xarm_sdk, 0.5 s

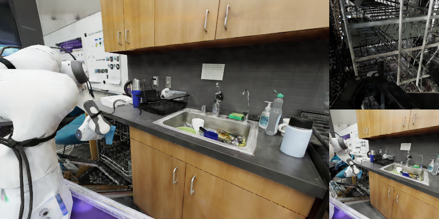R 691 305 -187, 94 -10 -34, -33 9 -94, 68. Camera -153 -410 319, 91 32 -28, 34 -94 2
arm.set_servo_cartesian([691.4, 305.0, -187.2, -109.7, 3.2, -97.3])
arm.set_gripper_position(659)

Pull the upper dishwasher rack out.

arm.set_servo_cartesian([707.1, 306.9, -199.3, -109.5, 3.0, -96.8])
arm.set_gripper_position(654)
